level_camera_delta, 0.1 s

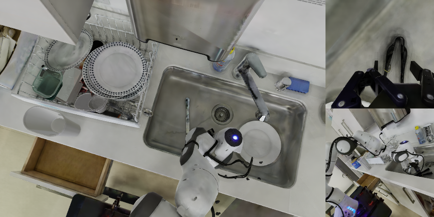R 258 1184 63, -2 100 -2, -47 1 88, 68. Camera 1077, 0 98 21, 100 0 0

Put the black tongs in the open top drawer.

R505519508502503498499
